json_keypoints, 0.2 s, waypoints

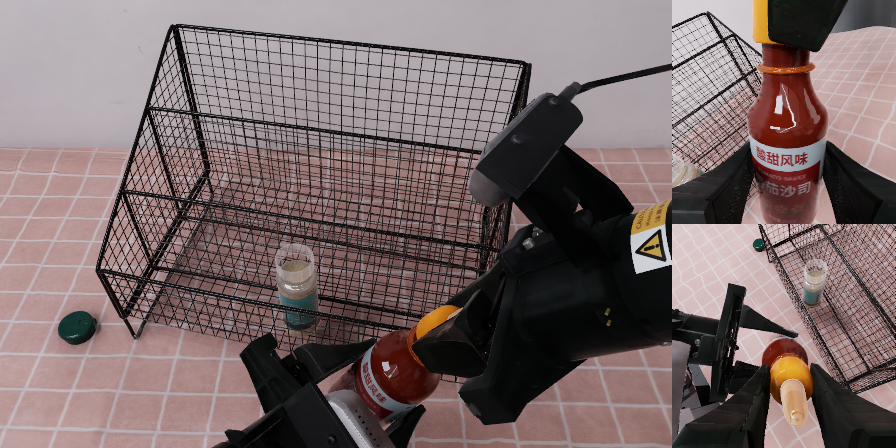R 213 -53 215, 28 53 -80, 80 -58 -11, 30. L 222 -15 132, 67 -66 -34, -74 -57 -36, 50. Camera 26 12 510, 69 1 -73, 0 -100 -2
{"right": {"points": [179.9, -116.5, 310.8, 193.2, -37.8, 217.7, 233.7, -67.2, 212.2]}, "left": {"points": [141.4, 64.1, 172.3, 195.7, -35.1, 119.2, 247.5, 4.5, 144.0]}}

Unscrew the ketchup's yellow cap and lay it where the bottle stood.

{"right": {"points": [182.4, -118.1, 306.1, 200.3, -46.2, 211.1, 218.6, -54.4, 210.6]}, "left": {"points": [141.7, 63.8, 174.1, 210.7, -25.1, 129.9, 232.4, -8.7, 140.5]}}
